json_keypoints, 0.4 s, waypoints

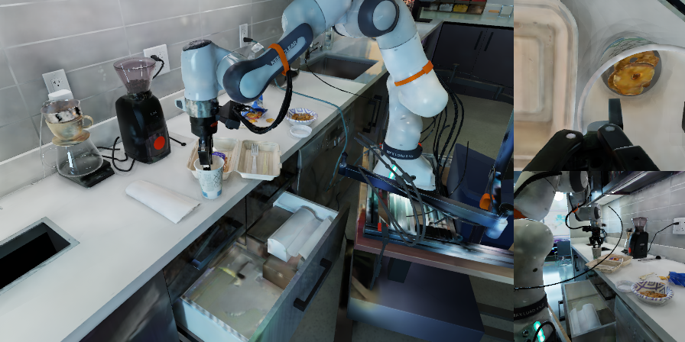R 563 412 108, 1 1 -100, -33 95 0, 41. Camera 173 1139 630, 26 -79 -56, -95 -31 0
{"arm": {"points": [562.1, 410.8, 227.7, 572.9, 382.6, 107.6, 552.9, 440.6, 107.9]}}

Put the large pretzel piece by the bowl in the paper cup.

{"arm": {"points": [555.6, 324.4, 276.4, 566.6, 284.6, 156.5, 546.4, 363.6, 156.2]}}
